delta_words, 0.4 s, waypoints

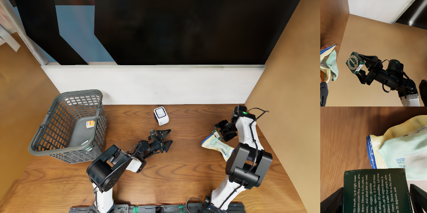R 373 711 418, -13 96 26, 45 29 -84, 62. L 63 689 382, 82 -3 57, -17 -96 20, 88. Camera 871, 1 74 67, 100 -1 0

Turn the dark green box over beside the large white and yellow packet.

R right 71 down 13 near 17 tipaway 7 ccw 15 tipright 14 close 5 L left 21 up 18 near 11 tipaway 2 tipright 1 open 1
